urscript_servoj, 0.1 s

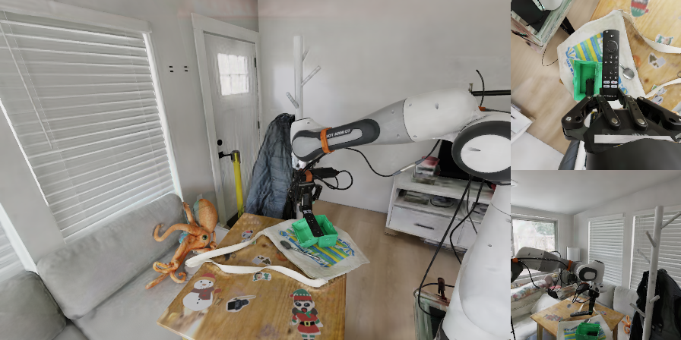R joints -13 -2 -5 -111 3 103 32, 498 -145 148, -11 10 -99, 76 65 -2, 37. Camera 251 590 619, 50 -78 -36, -85 -52 -6
servoj([-0.2308, -0.0280, -0.0818, -1.9440, 0.0559, 1.7993, 0.5500])
rq_move(147)

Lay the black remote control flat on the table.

servoj([-0.1975, -0.0865, -0.0494, -2.0066, 0.1054, 1.7762, 0.6096])
rq_move(255)
